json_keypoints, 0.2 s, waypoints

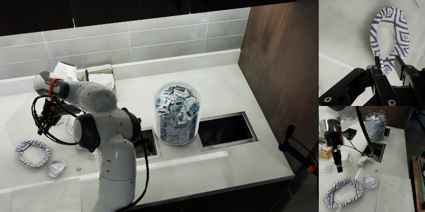R 569 315 100, -41 47 -78, -53 58 62, 29. Camera -359 -95 1322, 63 -8 -77, -13 -99 0
{"arm": {"points": [618.7, 259.6, 194.4, 582.0, 301.3, 85.3, 556.4, 329.5, 115.6]}}

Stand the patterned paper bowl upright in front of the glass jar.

{"arm": {"points": [626.8, 255.7, 183.1, 589.1, 297.9, 74.5, 564.5, 326.5, 105.0]}}
